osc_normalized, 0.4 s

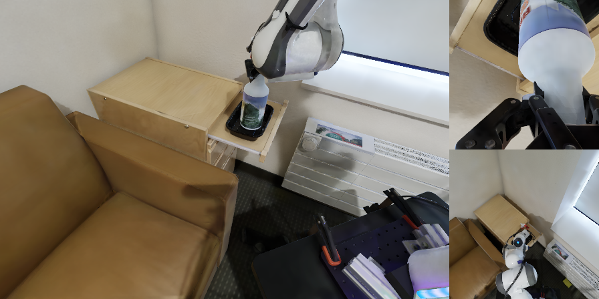R 651 86 168, 53 -3 -85, 7 100 0, 38. Camera 59 438 504, 65 -28 -71, -34 -94 6

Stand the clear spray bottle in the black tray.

[-0.003, 0.001, -0.067, 0.000, 0.000, 0.000, 1.00]
